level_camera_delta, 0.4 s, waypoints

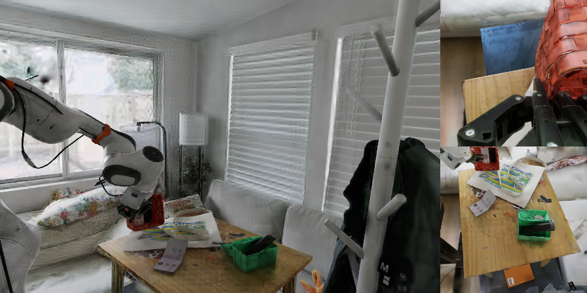R -316 435 1023, -35 81 46, 80 0 60, 5. Camera 519, 1 14 99, 100 -4 0

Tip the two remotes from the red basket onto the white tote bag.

R508506496527502523495
